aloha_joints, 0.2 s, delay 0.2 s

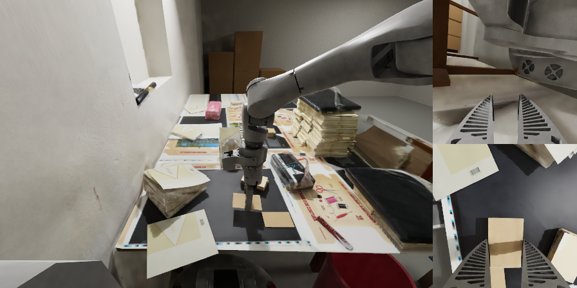R joints 25 -22 -125 -98 73 -57 29, 221 -85 60, 0 -1 -100, 99 -11 0, 66. L joints 161 -3 0 -108 80 0 18, -144 245 -164, 76 8 -65, -62 -20 -76, 53. Base. Camera -236 26 576, 86 1 -51, 0 -100 -1
[2.802, -0.047, -0.004, -1.893, 1.395, -0.006, 0.307, 0.44, 0.444, -0.383, -2.182, -1.713, 1.268, -1.000, 0.514, 0.55, 0.000, 0.000, 0.000]

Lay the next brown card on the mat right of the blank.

[2.802, -0.047, -0.004, -1.893, 1.395, -0.006, 0.307, 0.45, 0.411, -0.390, -2.161, -1.777, 1.242, -1.002, 0.467, 0.53, 0.000, 0.000, 0.000]
